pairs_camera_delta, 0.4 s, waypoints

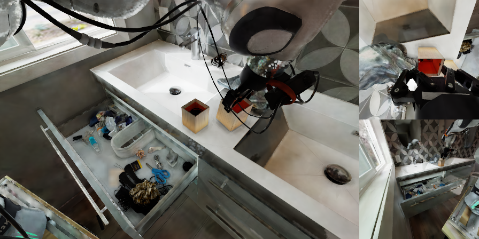R 175 -46 549, -11 48 87, -82 45 -35, 72. Camera 448, -6 -70 -71

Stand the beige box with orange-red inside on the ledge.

position x=-5 y=-17 z=-27 rotation rx=-0.2 ry=-0.5 rz=+0.1 grip=-1
